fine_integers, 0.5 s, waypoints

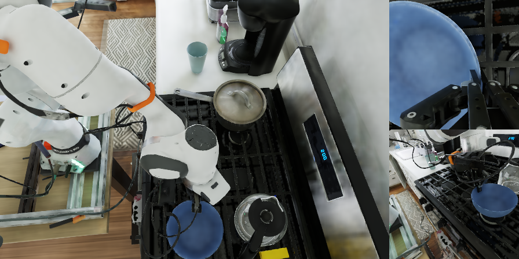R 416 -255 91, -4 -21 -98, 9 97 -21, 5. Camera 395 -406 905, 5 45 -89, 100 -9 0
41583,-25509,9108,-1530,-30930,3311,472

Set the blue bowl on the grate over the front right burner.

42433,-26387,8704,-1527,-31095,3370,10
